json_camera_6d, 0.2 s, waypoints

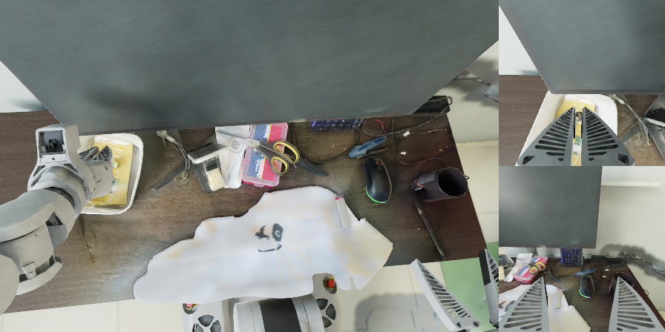R 353 166 558, -16 -78 60, 99 -10 13, 119. L -305 -29 655, -16 -33 93, 99 -9 14, 12. Camera 772, 11 -29 -95
{"right": {"position": [0.353, 0.166, 0.558], "rotation": [0.042, -0.617, -0.786, 0.987, -0.097, 0.129], "gripper": 0.119}, "left": {"position": [-0.305, -0.029, 0.655], "rotation": [-0.035, -0.938, -0.344, 0.986, -0.089, 0.141], "gripper": 0.012}}

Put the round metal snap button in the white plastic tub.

{"right": {"position": [0.353, 0.166, 0.558], "rotation": [0.042, -0.617, -0.786, 0.987, -0.097, 0.129], "gripper": 0.119}, "left": {"position": [-0.311, -0.023, 0.682], "rotation": [-0.038, -0.943, -0.331, 0.985, -0.091, 0.144], "gripper": 0.007}}
